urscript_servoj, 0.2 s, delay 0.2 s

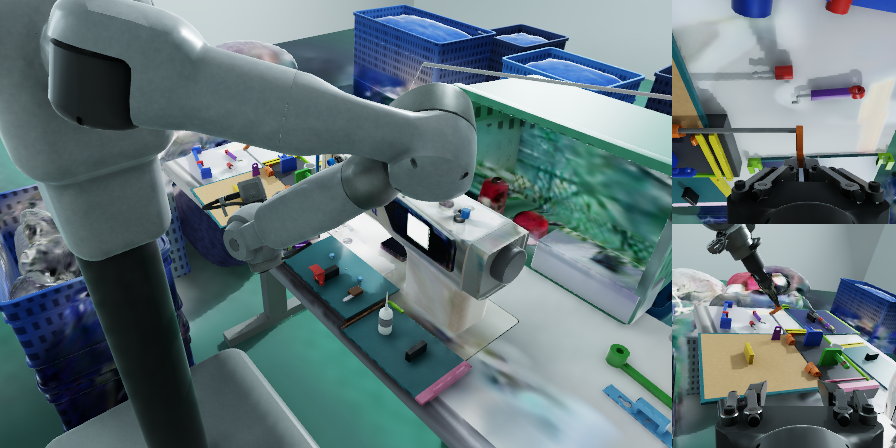R joints 11 48 -112 120 42 14 43, 318 69 123, 48 79 -37, 88 -42 23, 58. L joints 128 40 -25 -96 58 27 3, 486 463 69, 64 -3 -76, 6 100 1, 8. Camera -124 -763 711, 50 65 -58, 80 -61 0
servoj([0.1899, 0.8403, -1.9473, 2.0872, 0.7260, 0.2519, 0.7540]) # right
rq_move(90) # right
servoj([2.2297, 0.6908, -0.4394, -1.6716, 1.0090, 0.4649, 0.0504]) # left
rq_move(233) # left

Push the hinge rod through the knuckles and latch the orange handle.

servoj([2.2123, 0.6688, -0.4860, -1.7967, 1.0888, 0.4666, 0.1876]) # left
rq_move(243) # left
